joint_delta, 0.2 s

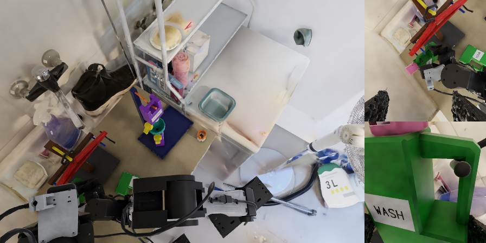R joints 57 130 55 50 18 -40, 329 259 182, 73 55 -40, 63 -34 69, 83. L joints 29 57 87 -81 15 51, 202 214 510, 65 7 -76, -33 -87 -36, 58. Camera 71 30 987, 32 -23 -92, -58 -81 0

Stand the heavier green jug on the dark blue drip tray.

R500499501507506502459 L500500500500500500501
